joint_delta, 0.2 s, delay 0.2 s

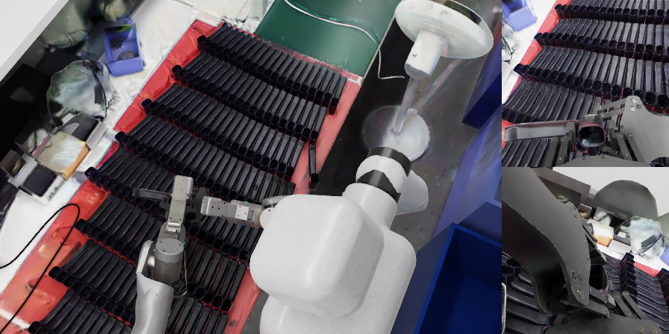R joints -21 24 -30 -115 -5 15 -23, 419 -105 173, 96 19 -20, 25 -90 36, 23. L joints -66 32 88 -107 -63 36 8, 413 -100 201, 37 -68 -63, -92 -34 -17, 42. Camera 53 208 1379, 19 -36 -91, -89 -46 0

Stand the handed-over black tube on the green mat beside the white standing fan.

R493499507497508501491477 L483561491442491515484501
